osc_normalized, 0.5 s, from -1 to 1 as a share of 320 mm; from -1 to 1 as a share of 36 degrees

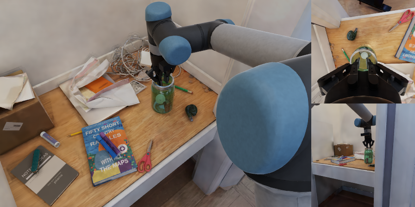R 725 118 161, 3 -9 -100, -27 96 -10, 22. Camera 145 342 759, 61 -20 -76, -32 -95 0

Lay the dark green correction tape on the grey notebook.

[-0.172, -0.046, 0.064, -0.032, -0.229, -0.120, -0.46]
